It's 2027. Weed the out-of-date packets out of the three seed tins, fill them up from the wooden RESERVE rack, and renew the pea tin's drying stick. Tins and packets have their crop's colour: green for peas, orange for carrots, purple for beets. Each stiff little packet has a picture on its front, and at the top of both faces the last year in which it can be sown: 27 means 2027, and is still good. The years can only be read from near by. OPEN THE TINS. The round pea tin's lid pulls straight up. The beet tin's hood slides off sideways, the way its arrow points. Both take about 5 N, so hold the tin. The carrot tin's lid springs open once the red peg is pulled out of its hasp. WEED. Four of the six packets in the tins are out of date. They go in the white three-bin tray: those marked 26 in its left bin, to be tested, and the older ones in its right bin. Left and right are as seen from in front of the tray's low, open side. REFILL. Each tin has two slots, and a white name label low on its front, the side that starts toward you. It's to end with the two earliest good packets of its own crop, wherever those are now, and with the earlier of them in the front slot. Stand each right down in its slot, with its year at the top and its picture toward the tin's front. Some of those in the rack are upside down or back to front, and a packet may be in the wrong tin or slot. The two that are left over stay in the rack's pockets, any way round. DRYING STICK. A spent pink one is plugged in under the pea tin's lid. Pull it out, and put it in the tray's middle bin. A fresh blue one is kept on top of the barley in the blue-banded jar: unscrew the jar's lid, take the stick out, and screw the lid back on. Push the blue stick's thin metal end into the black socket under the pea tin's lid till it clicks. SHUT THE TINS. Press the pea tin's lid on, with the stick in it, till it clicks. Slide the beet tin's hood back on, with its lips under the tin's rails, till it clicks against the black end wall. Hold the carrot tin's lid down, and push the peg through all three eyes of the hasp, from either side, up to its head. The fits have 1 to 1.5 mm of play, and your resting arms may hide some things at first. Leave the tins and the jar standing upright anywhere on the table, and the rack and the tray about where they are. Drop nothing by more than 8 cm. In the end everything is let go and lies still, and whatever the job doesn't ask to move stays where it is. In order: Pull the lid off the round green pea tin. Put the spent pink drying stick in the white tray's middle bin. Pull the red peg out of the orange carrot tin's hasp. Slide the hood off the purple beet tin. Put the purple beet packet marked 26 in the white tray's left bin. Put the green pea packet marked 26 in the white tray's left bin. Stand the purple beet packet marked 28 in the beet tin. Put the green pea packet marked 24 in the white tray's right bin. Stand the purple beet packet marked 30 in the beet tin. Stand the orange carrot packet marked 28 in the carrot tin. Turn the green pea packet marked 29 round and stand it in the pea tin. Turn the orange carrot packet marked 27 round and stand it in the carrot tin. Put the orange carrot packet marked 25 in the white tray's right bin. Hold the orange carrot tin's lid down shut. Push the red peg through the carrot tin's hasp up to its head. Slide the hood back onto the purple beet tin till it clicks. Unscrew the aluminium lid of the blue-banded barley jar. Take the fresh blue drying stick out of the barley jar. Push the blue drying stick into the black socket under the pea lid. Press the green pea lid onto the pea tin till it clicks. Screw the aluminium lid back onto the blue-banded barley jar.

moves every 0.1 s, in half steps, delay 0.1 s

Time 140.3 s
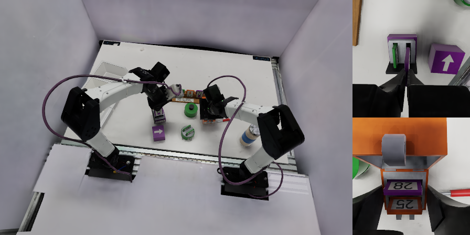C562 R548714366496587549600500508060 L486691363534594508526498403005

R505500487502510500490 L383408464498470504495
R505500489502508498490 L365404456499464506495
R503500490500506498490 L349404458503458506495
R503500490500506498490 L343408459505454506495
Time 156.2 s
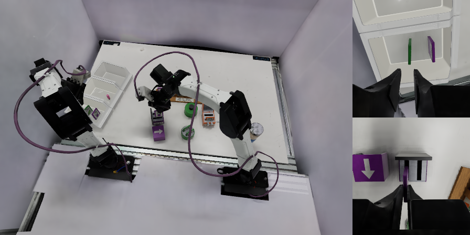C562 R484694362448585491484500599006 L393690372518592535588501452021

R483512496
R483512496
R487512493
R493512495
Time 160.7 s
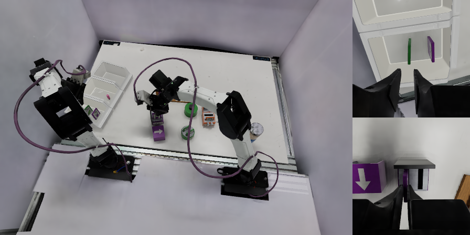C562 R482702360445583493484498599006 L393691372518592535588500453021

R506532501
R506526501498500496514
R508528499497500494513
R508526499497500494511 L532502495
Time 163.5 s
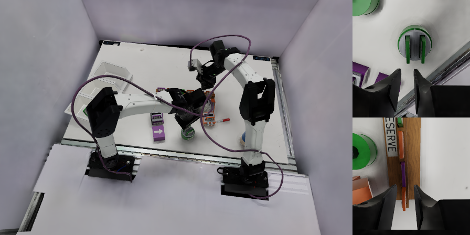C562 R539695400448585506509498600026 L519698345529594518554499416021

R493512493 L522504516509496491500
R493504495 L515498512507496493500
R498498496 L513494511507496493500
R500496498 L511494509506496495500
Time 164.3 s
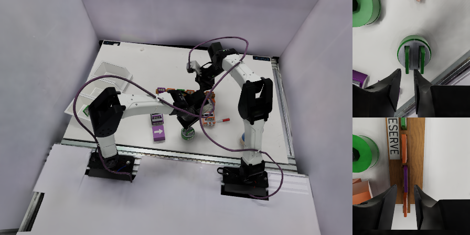C562 R537697399447585504507500600026 L521699347532592522556500417021

R502496500 L502496502
R502496502
R500496502
R500496502
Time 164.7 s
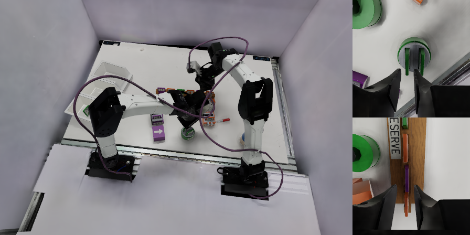C562 R537697399448585503507501600026 L522699347532592522556500417021

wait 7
R496518502 L502516502
R492536505504500500500 L506534503
R492548503502500500500 L504546504
R494556497 L502548504500502502500
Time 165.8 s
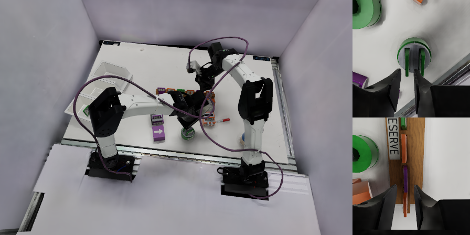C562 R537700399448585503507500600026 L522701347533592523556500417021

R494540499 L502540504
R496526502 L504528504
R496516504 L504520504500502502478
R496512502 L504516504500502502478
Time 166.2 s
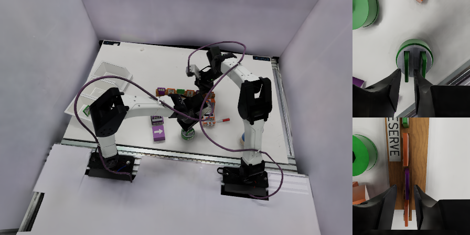C562 R537703398447585503507500600026 L522704347533592523556500417013

R496514500 L502516502498502502487
R498514498 L500516502498502502495
R498512498 L492492499497502506495
R498508498 L485468494495502511495
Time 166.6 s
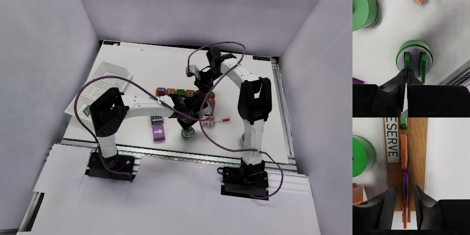C562 R537704398447585504507500600026 L522704347533592523556500417005

L487440493497502508495
L489412495497502506495
L498402500500502500495
R504502500 L500402502502502498495
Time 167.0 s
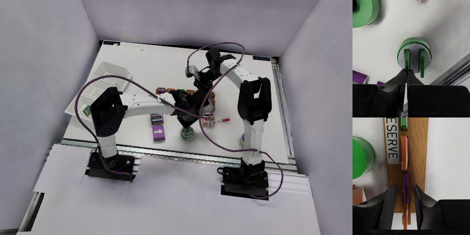C562 R536704398447585504507499600026 L522697347530593521556501417005

L498426498
L494444499
L490460497
L492462499
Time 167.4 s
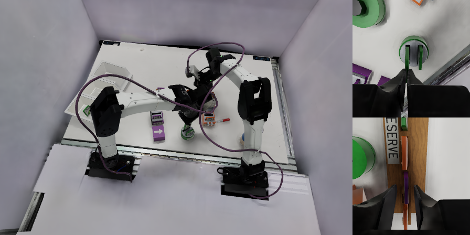C562 R536704398447585504507499600026 L522693347529593521556501417005

L496462500
L500460502503502494495
L500462502503502494495
L500470500501500494495
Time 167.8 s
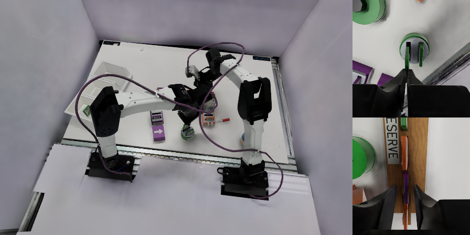C562 R536704398447585504507499600026 L522690347530593521556501417005

L500482500
hold
L502506498
L502508498
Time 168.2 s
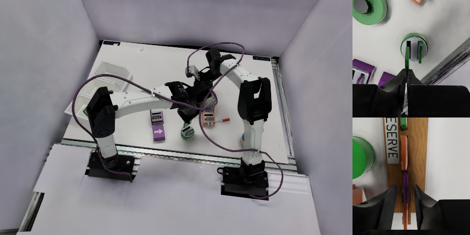C562 R536704399447585504507499600026 L521687347532592522556501417005

L502508498
L502506500
L502506500
L502506500
L502506500
L502506500
L502506500
L502506500
L502506500
L502506500
L502504500
hold
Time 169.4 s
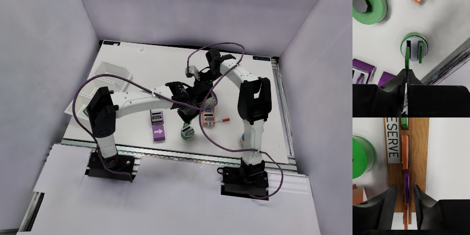C562 R537704398448585504507500600026 L521688347531593522556501417005

hold
hold
R498500500500500500475
R498498500500500500475
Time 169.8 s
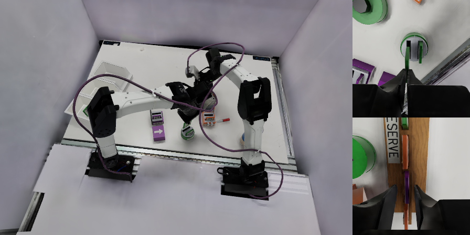C562 R537705398448585504507500600017 L521688347531593522556501417005

R500498500500500500484
hold
L474494519500494500495
L446488538496486502495
R501472492496500498496 L405478569496476504495
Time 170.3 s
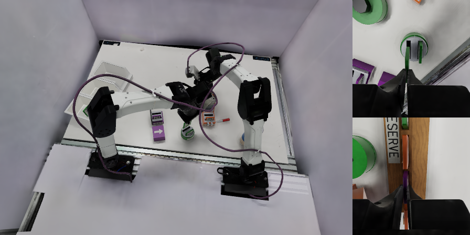C562 R537704398448585504507500600005 L521688348531593521557500418005

R504446483492500497496 L369466589495468507495
R504418483492500497496 L347458593497466506495
R506406481492500499496 L341458588497468506495
R500410486496500498496 L342466583495468509495
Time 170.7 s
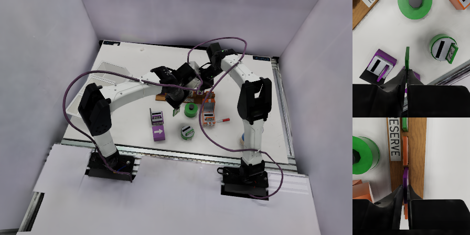C562 R536694399448585504507500600006 L503682367526593527574499433005

R495418490498500500496 L346474581493468509495
R473446475 L350474583495468509495
R451470457492500497496 L357466588498466504495
R410494431490496497496 L361468589500466502495
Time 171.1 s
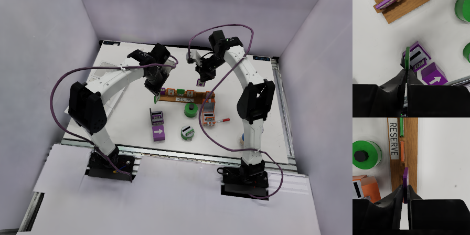C562 R534682399447585506507498600006 L480678383517593531587500451005

R377496421494494499496 L361478589496464502495
R358500413498490500496 L363490589494464505495
R354494415504488502496 L365494589494464503495
R359488423509488505496 L365496587496464502495
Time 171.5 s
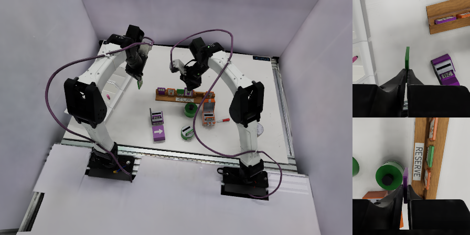C562 R514687385451587494499506600006 L458675401509593536596501474005

R362486428511486509496 L365494587496464500495
R383490442511490509496 L365500589498464500495
R400496452509492507496 L369506589500462500495
R418502467507494507496 L391526572500470500495
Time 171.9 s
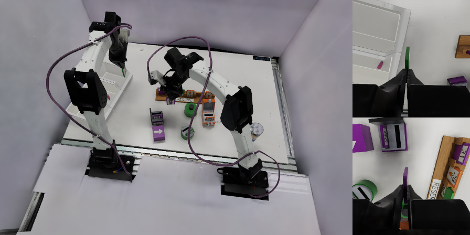C562 R494686372450586491489503599006 L436674418501592540600501496005

R425506476507496505496 L412538560502476500495
R426518486509496507496 L447552530500484500495
R426526488509494509496 L468558520500490500495
R445540492507496507496 L485540510502494500495
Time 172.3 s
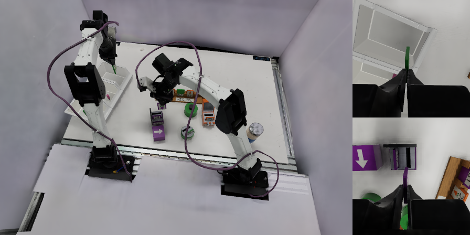C562 R485689367450586490485502599006 L426681426498592539600501505005

R464552498505498506496 L490530501
R480546504 L490514499
R487532505 L492508497
R485514508505502506496 L491510493
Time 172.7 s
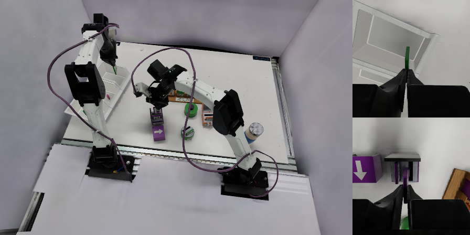C562 R482695366450586490484502599006 L425683427497591540600501505005

R487506505505502506496 L491510491
R490506503504500504496 L491508491
R492502503 L493500495
R492500501 L498494498
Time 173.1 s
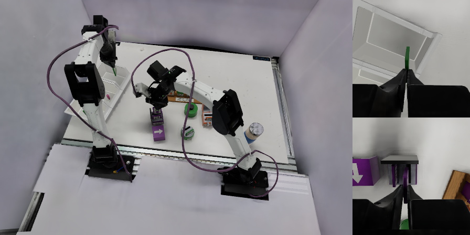C562 R481696367449586491484501599006 L424685426497592539600500507005

R494498501 L502494500
R496496498 L502494498
R498494498 L502494498
R500492500 L502492500
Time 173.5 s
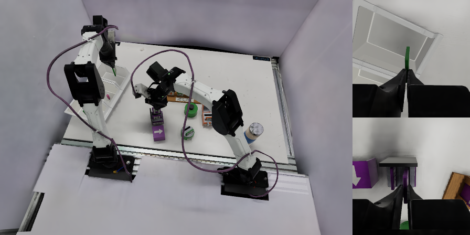C562 R480697367449585491484500599006 L424686426497592538600500507005

R500492500 L502490500
R500490500 L502490500
R500490500 L502490500
R500490500 L502490500
R500490500 L502490500
R500492500 L502492500
R500492500 L502494500
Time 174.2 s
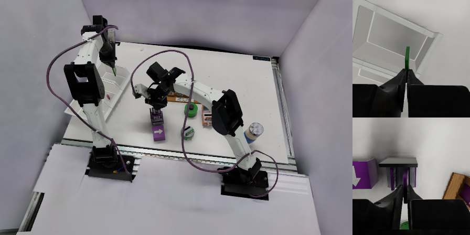C562 R480697367449585491484500599006 L424685426497592539600500507005

R500492500
R500492500
R500492500
R500492500
R500492500
R500492500
R500492500
R500494500
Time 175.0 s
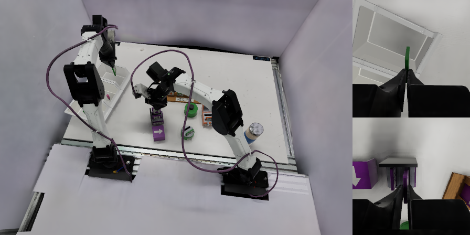C562 R480697367448585492484500599006 L424685426497592539600500507005

R502496500
hold
hold
hold
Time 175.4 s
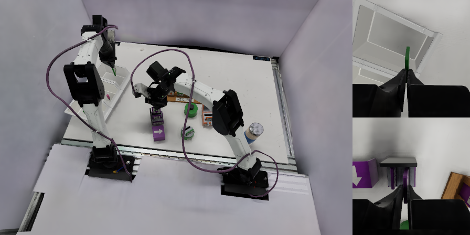C562 R480696367448585492484500599006 L424684426497592539600500507005

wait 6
R498508502 L501526510504500502495
R498512504500500502496 L502550520508500501495
R498518502 L504578516506502501495
R500524502 L505598510502502500495
R500522502 L505574510
R497514506 L505564508502500500495
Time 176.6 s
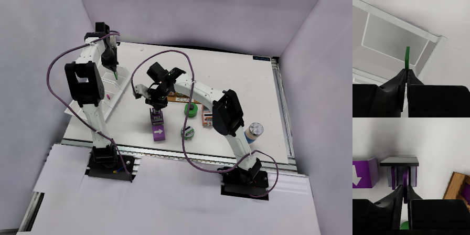C562 R481698366449585491484500599006 L424696425497592539600500507005

R495508507 L504564504500500500495
R497508506 L504558498
R497508506 L506550495
R497508506 L506534499498502500517
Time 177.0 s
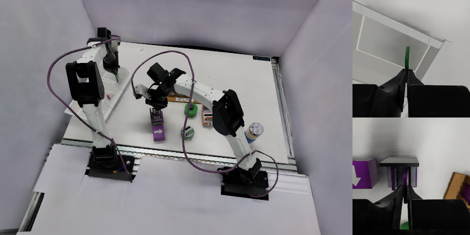C562 R481698366448585492484500599006 L424700426497592540600500507005

R496508504 L506532499498502500517
R496508502 L506532495496500500515
R498506500 L505534493
L504510485492500499500
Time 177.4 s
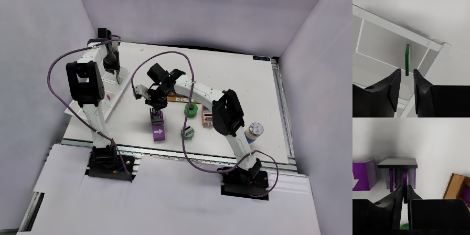C562 R480698367448585492484499599006 L425701426497591541600500507021

L502486486492500499500
L500470484492500499500
L500464486492500501500
L499458494496500500500
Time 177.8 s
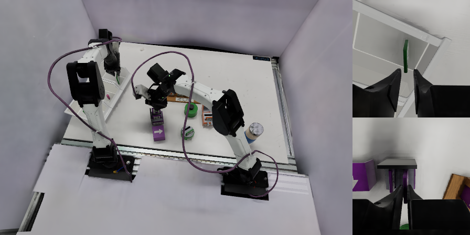C562 R480698367447585492484499599006 L425700425497593538600500507021

L498460498
L498464500500500500500
L498468500
L498472500
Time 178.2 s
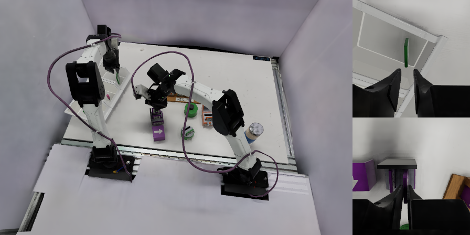C562 R480698367447585492484499599006 L425696425497592538600500506021

L498468500500500500500
L498466504
L498476502
L498482498
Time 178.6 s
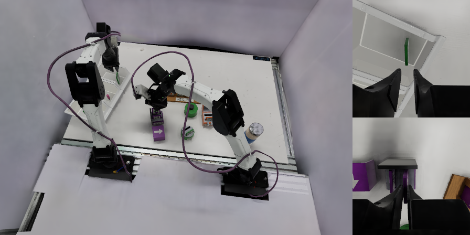C562 R480698367447585492483499599006 L425693426497592539600500506021

L498486498
L498490498
L498490500
L498490502
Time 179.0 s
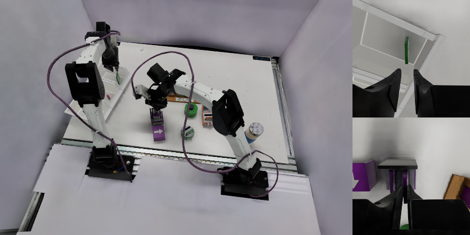C562 R480698367447585492483499599006 L425692425497592538600500506021

L498490502
hold
L500506498
L500508496
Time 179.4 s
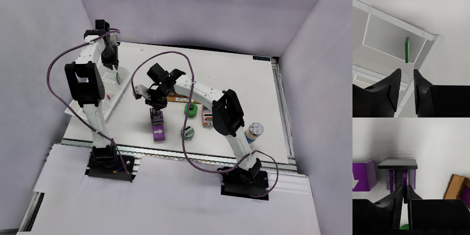C562 R480698367447585492483499599006 L425690426497592539600500506021

L500508500
L498508500
L500506500
hold
